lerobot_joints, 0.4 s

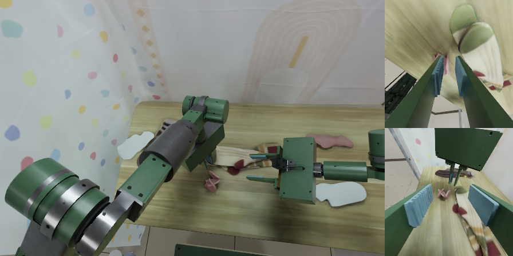R joints 44 93 -73 -103 86 -47 37, 410 -60 186, 11 88 -47, 99 -12 0, 55. L joints 142 -118 -94 -68 154 65 -65, 444 78 89, -16 -10 -98, 80 -60 -7, 18. Camera 221 16 817, 42 15 -89, 11 -99 -12
{"right_j1.pos": 44.4, "right_j2.pos": 93.1, "right_j3.pos": -72.8, "right_j4.pos": -102.9, "right_j5.pos": 86.1, "right_j6.pos": -47.0, "right_j7.pos": 37.0, "right_grip.pos": 64, "left_j1.pos": 141.7, "left_j2.pos": -118.5, "left_j3.pos": -93.5, "left_j4.pos": -68.3, "left_j5.pos": 154.3, "left_j6.pos": 64.6, "left_j7.pos": -64.8, "left_grip.pos": 21}

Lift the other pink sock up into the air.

{"right_j1.pos": 44.4, "right_j2.pos": 93.1, "right_j3.pos": -72.8, "right_j4.pos": -102.9, "right_j5.pos": 86.1, "right_j6.pos": -47.0, "right_j7.pos": 37.0, "right_grip.pos": 63, "left_j1.pos": 141.5, "left_j2.pos": -119.0, "left_j3.pos": -93.8, "left_j4.pos": -69.0, "left_j5.pos": 153.9, "left_j6.pos": 63.9, "left_j7.pos": -65.0, "left_grip.pos": 21}
